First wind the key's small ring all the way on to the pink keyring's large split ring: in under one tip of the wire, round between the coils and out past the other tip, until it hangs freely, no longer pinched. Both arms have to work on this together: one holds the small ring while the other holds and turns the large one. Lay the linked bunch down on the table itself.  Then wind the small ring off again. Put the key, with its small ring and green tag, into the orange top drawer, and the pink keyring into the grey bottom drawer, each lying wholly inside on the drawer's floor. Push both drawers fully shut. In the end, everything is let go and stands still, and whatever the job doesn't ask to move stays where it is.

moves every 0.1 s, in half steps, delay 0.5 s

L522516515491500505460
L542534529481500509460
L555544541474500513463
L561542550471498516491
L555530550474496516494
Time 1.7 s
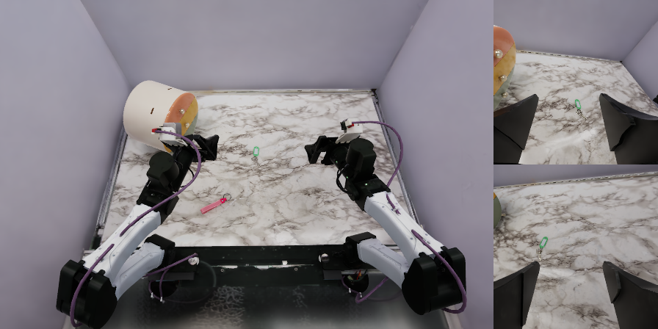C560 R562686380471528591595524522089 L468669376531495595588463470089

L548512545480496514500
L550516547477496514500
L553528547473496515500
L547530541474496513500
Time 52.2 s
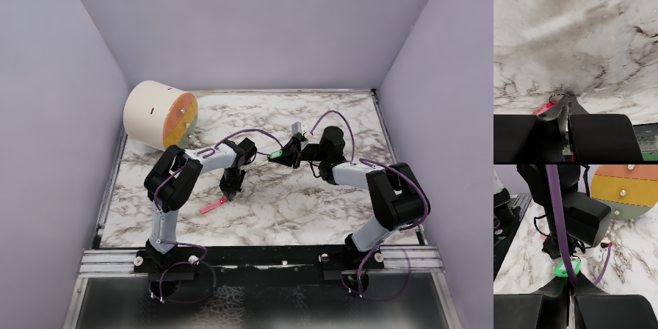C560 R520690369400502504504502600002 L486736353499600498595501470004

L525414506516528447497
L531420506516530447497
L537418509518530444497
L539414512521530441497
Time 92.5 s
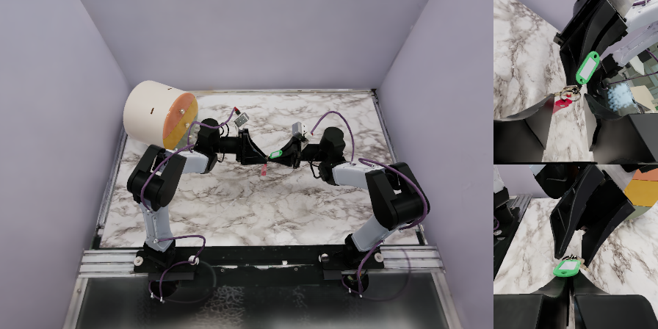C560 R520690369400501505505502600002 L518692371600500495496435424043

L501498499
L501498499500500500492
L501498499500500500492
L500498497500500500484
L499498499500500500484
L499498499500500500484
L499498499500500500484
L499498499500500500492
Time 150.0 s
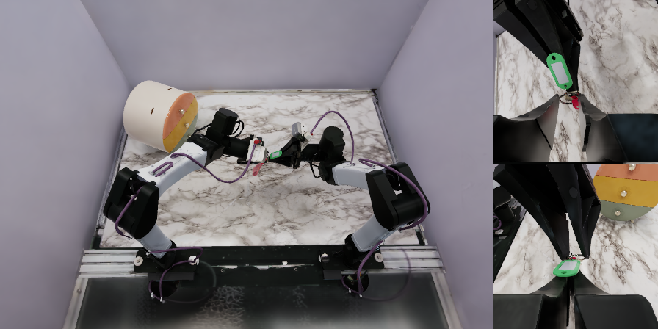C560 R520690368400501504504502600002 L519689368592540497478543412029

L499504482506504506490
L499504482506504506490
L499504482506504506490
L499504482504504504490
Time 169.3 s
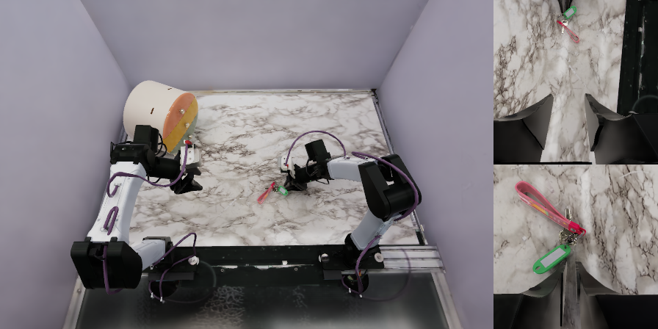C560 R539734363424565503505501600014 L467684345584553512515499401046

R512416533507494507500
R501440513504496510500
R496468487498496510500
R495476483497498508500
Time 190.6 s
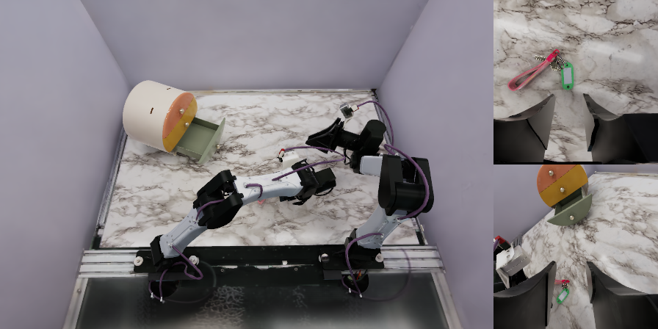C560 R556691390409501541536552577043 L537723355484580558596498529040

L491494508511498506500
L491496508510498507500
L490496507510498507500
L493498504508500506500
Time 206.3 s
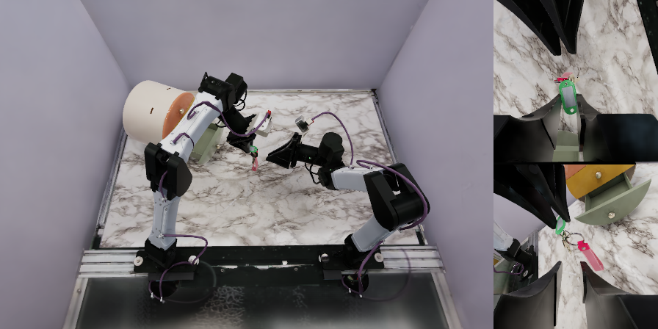C560 R518691374405502532528553580023 L506685374562574474464498407022

R484498524506504497500
R484500521504502496500
R482500522
R482502522
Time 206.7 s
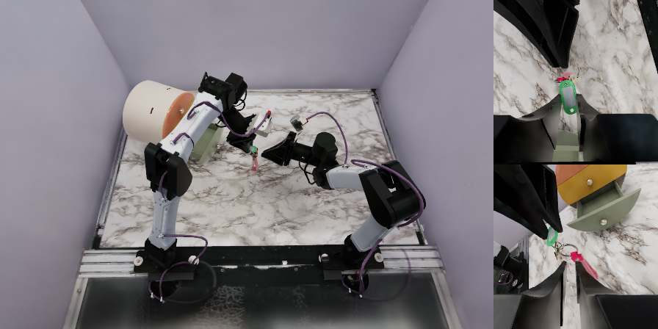C560 R515692377407502537533551580014 L506685374562574475464498407022

R487504521
R492506518
R494504517
R497502517
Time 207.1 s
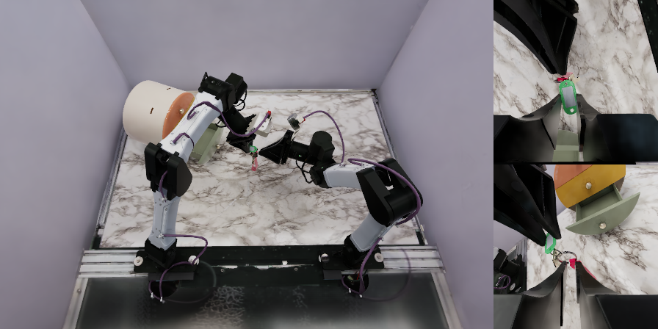C560 R513691378407502537533550580014 L505685374562574475464498407022

R497502517
R495502515
R498504513
R498504507
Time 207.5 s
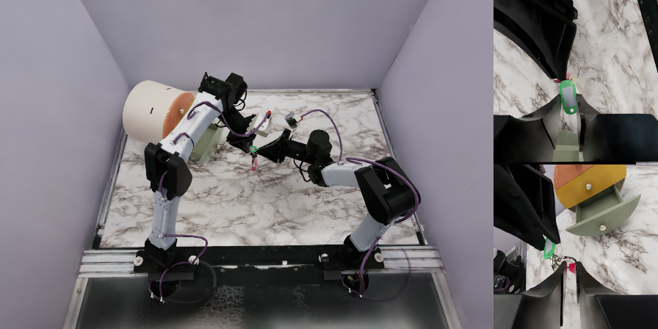C560 R512691379407502538533550580014 L505685374562574475464498407022

R500504503
hold
hold
hold
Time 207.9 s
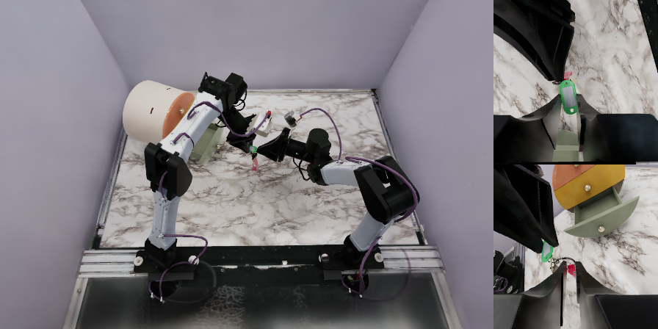C560 R512691380407502538534549580014 L505685374562574475464498407022

hold
hold
hold
R503494497514500495500
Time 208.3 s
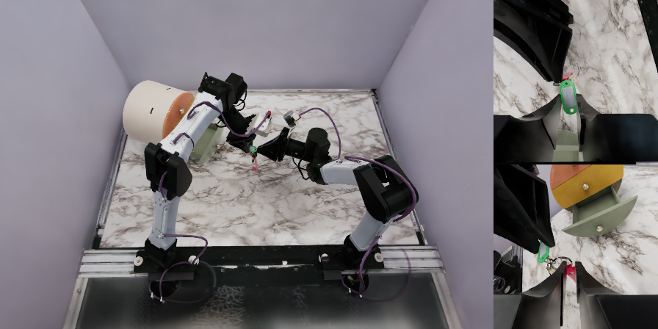C560 R512692381408503538535548580014 L505685374562574475464498407022

R506490497530500488500
R506488494543500484500
R503484492550500480500
R500480489553500480500
R498482486553500480500
R499490487539500485500
R500498492523500489500
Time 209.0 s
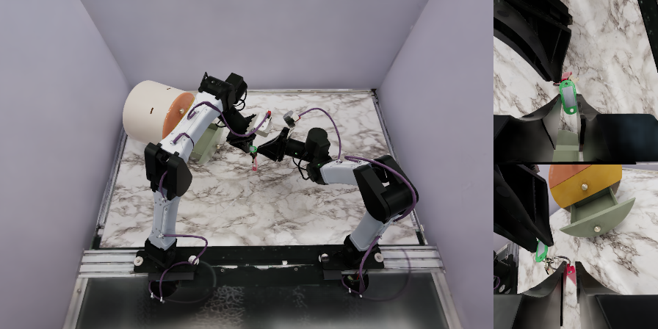C560 R512693381408504538536540584014 L505685374562574475464498407022

R505502490510500493500
R505502490504500496500
R503500489
R503498489
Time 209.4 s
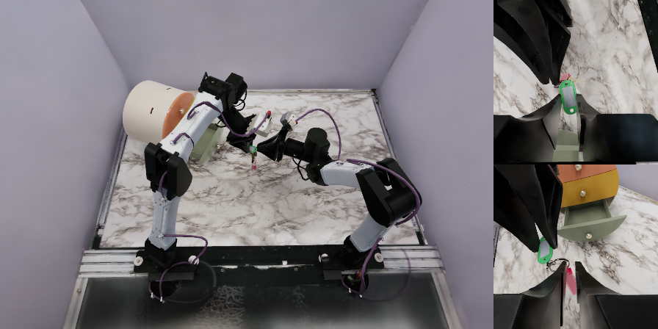C560 R511690381408502538538516591014 L505685374562574475464498407022

R503496489
R503496486
R502496487
R503498489
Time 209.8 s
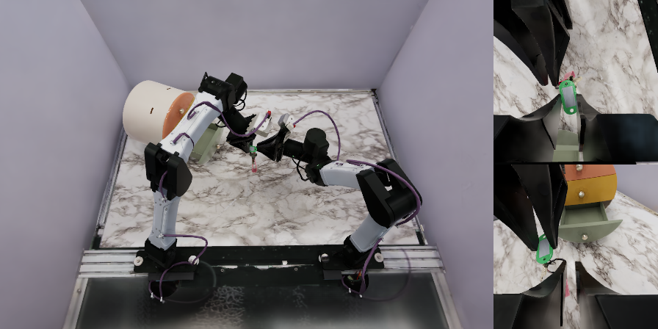C560 R511690382408503539539511592014 L505685374562574475464498407022

R502502493
R503508497
R501506499
hold
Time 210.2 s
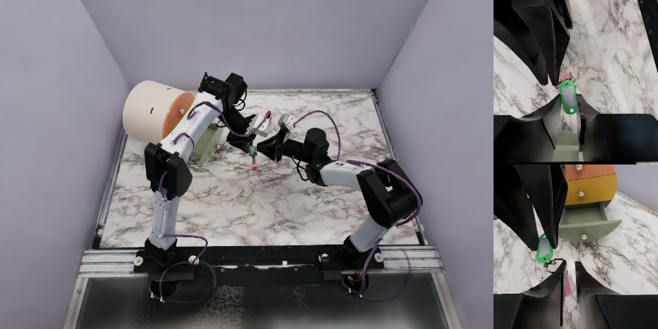C560 R511689381408502538538510592014 L505685374562574475464498407022

hold
hold
hold
hold
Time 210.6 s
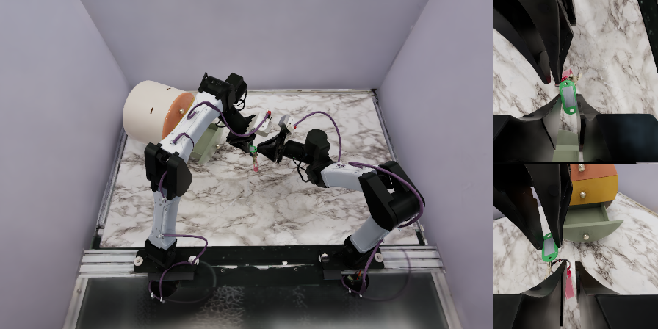C560 R511690380408503538538510592014 L505685374562574475464498407022

R509500497
R519500493
R519500488513496496523
R515494486527490491523
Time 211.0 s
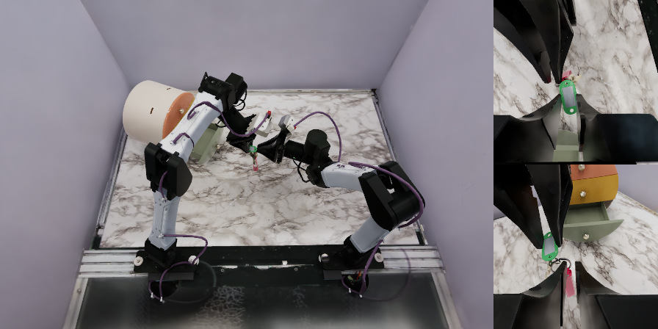C560 R511690380408503538538510592014 L505685374562574475464498407022

R510490488539486485518
R506488486544482483500
R506492483546480481500
R506496483546480481500
R505500485546480481500
R505502485544480480500
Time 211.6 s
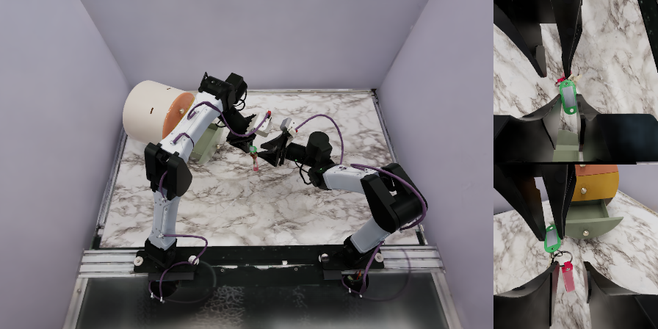C560 R513690378407503537537503593036 L505685374562574475464498407022

R503504486546480479500
R503504486546480479500
R502502487547480480500
R500502489546478481500
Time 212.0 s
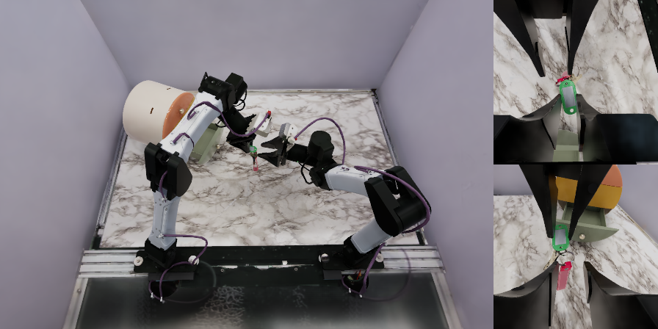C560 R513689376405503530529480594036 L505685374562574475464498407022

R499500490546478481500
R496498490546478481500
R494492494547478480500
R492486497549478481500
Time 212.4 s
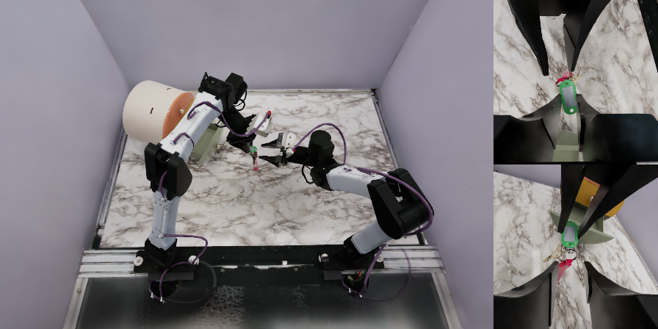C560 R513689375403507523518458589036 L505685374562574475464498407022

R492484497537482487500
R493486496524486494500
R493490496511490497500
R493486496506492500500
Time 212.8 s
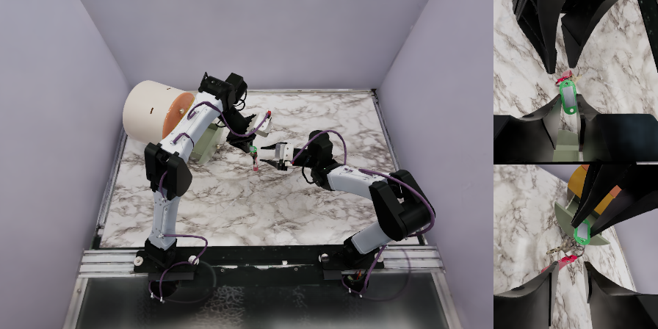C560 R513692373402513517506440580036 L505685374562574475464498407022

R493484496503492503500
R494484497503492503500
R493484498503494503500
R494486500
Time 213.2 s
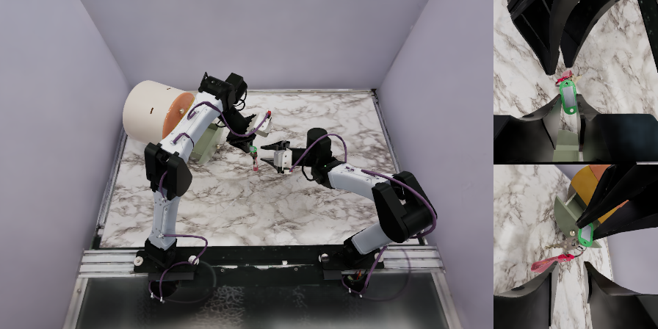C560 R514692373403516515499429570036 L505685374562574475464498407022

R496494498
hold
hold
hold
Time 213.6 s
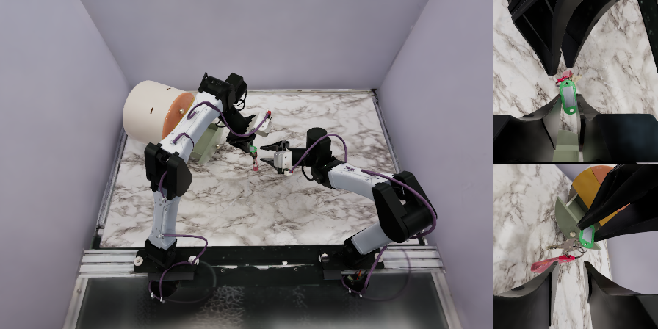C560 R513690373402516513497428569036 L505685374562574475464498407022

hold
R494502500497496500500
R487502501497492500500
R483502500499490499500
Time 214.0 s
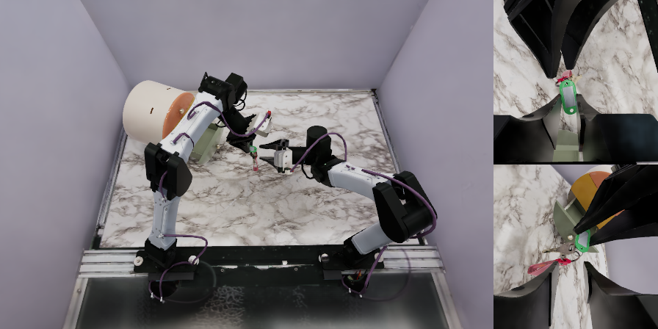C560 R513689373402515512497427568036 L505685374562574475464498407022

R482508501499492499500
R482520498496494498500
R482524498494496497500
R482522501
R486514502
R491512505
R494512506
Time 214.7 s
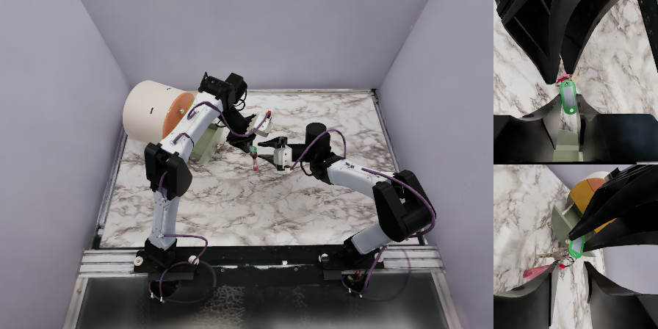C560 R511687373401514508495426567036 L505685374562574475464498407022

R494512506
R494512506
R494512506
R496512504
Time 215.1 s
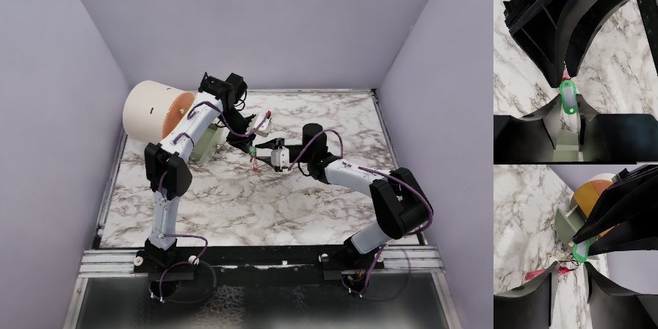C560 R509688372401515507494427568036 L505685374561575474464498407022

R497510503
R499506501
hold
hold
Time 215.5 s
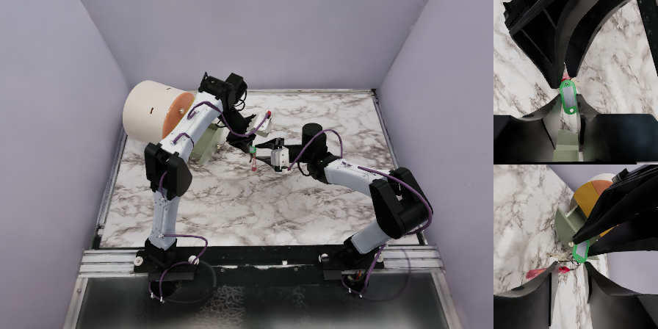C560 R509689373401515507494427568036 L505685374561575474464497407022

hold
hold
hold
R501502499500500500494
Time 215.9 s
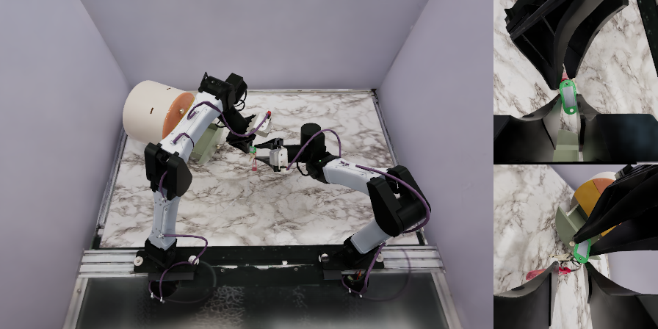C560 R508690373401515507493428569036 L505685374561575474464497407022

R501502499500500500494
R500502497500500500494
R502504496
R502504496
R502504496
R500504494497498500492
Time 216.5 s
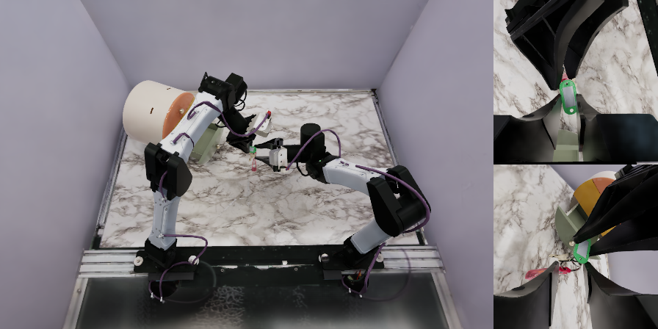C560 R508689374401515508494427568032 L505685374561575474464498407022

R500504494497498500492
R500506494497498500484
R500508494496498498485
R502510493496498498486 L503498503
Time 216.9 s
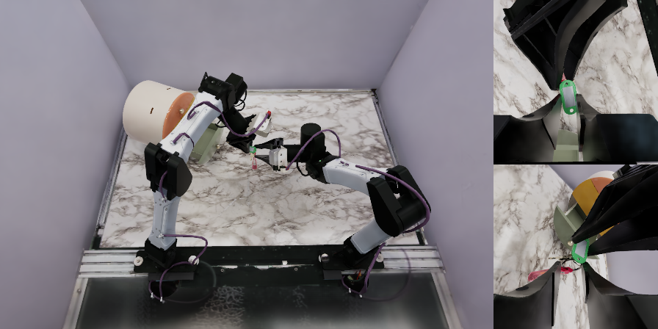C560 R508689374401515508494427568030 L505685374561575474464498407022

R502512493493498498490 L504496507
R500510492494498497492 L504496507
R500510492494498497494 L504496507
R500510492494498497500 L504496507
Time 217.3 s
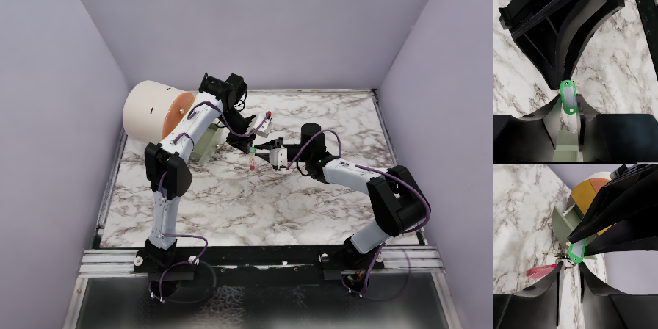C560 R508688374401514509495425566014 L505686373561575473464496407022

R500510492494498497500 L504496507
R500510492494498497500 L504496507
R502510493 L504496507
R500508494 L504496507
